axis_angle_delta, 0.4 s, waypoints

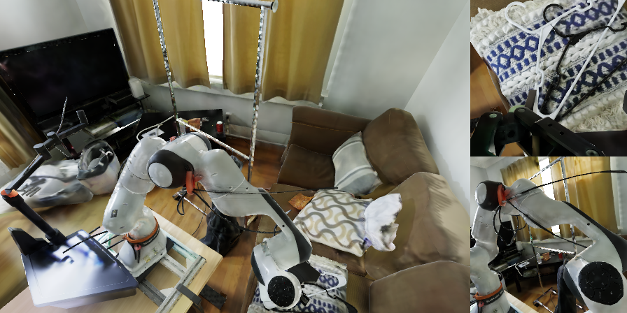R 166 -610 369, 43 -8 -90, -19 -98 0, 85. Camera -196 -585 1303, 62 40 -68, 54 -84 0

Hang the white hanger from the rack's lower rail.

position: -0.3 -2.1 -0.4; rotation: 0.01 -0.23 -0.97 4.9
